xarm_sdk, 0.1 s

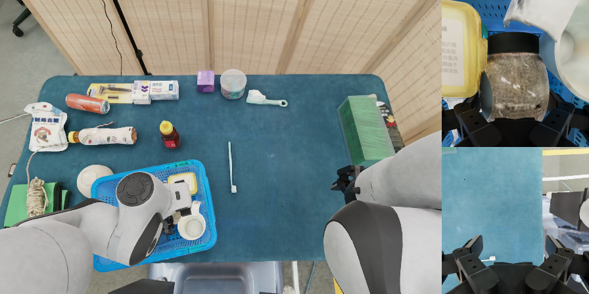R 330 -241 300, -1 -1 -100, -100 -4 1, 85. L 313 172 47, 0 0 -100, -93 -36 0, 82. Camera 231 2 831, 38 4 -93, 10 -99 0
right.set_servo_cartesian([329.6, -241.1, 299.7, 179.2, -0.3, -87.6])
right.set_gripper_position(849)
left.set_servo_cartesian([313.3, 172.0, 47.0, 179.7, 0.0, -69.2])
left.set_gripper_position(823)

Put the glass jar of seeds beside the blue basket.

left.set_servo_cartesian([311.3, 172.9, 52.8, 179.8, 0.0, -69.2])
left.set_gripper_position(424)
